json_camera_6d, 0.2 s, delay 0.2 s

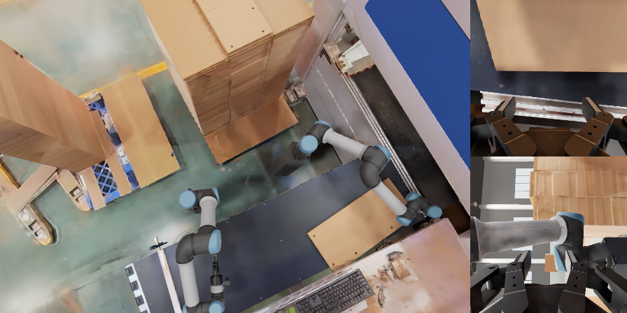R -122 618 1597, -8 -98 21, 1 21 98, 44. L 1303 344 1864, 29 1 96, -54 -83 17, 85. Camera 1941, 0 -20 -98
{"right": {"position": [-0.122, 0.618, 1.597], "rotation": [0.997, -0.080, 0.009, 0.008, 0.206, 0.978], "gripper": 0.044}, "left": {"position": [1.303, 0.344, 1.864], "rotation": [-0.792, 0.564, 0.234, -0.536, -0.826, 0.175], "gripper": 0.085}}

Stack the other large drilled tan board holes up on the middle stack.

{"right": {"position": [-0.122, 0.618, 1.597], "rotation": [0.997, -0.082, 0.009, 0.008, 0.207, 0.978], "gripper": 0.045}, "left": {"position": [1.296, 0.351, 1.883], "rotation": [-0.793, 0.562, 0.236, -0.534, -0.827, 0.176], "gripper": 0.085}}
